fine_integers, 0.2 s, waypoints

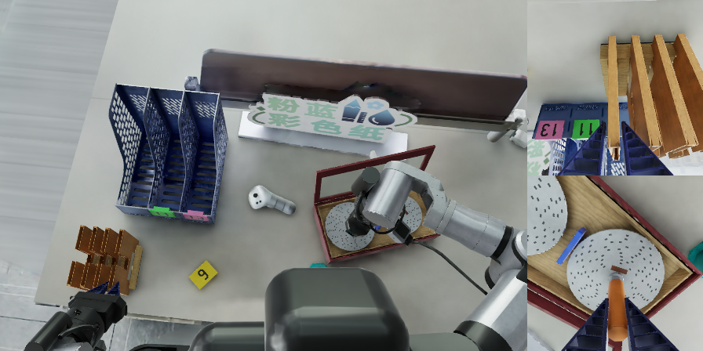R 343 -182 102, 0 0 -100, -80 60 0, 18. L 193 406 133, 54 -7 -84, 12 99 -1, 19. Camera 71 49 1255, 33 0 -94, -2 -100 0
34277,-18180,10165,-13946,28100,1,1810,19342,40624,13325,1522,25640,-547,1857

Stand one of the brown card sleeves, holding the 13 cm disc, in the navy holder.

34276,-18180,10165,-13934,28121,7,0,19359,40627,13313,1523,25656,-549,0
